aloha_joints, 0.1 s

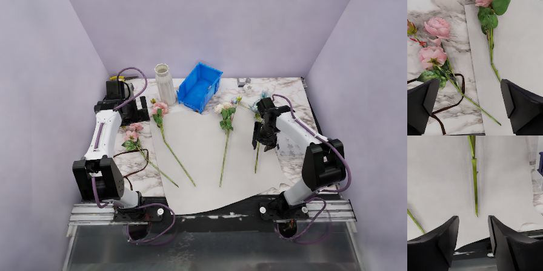R joints 15 92 67 -58 3 28, 264 -227 92, 12 -2 -99, -23 -97 0, 41. L joints 5 86 75 -46 8 -7, 355 314 181, 54 -8 -84, 12 -98 17, 85. Camera -165 45 970, 49 -2 -87, -2 -100 1
[0.095, 1.496, 1.312, -0.808, 0.135, -0.124, 1.00, 0.257, 1.612, 1.162, -1.005, 0.058, 0.483, 0.48]

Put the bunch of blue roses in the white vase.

[0.095, 1.496, 1.312, -0.808, 0.135, -0.124, 1.00, 0.270, 1.616, 1.154, -0.971, 0.087, 0.511, 0.46]
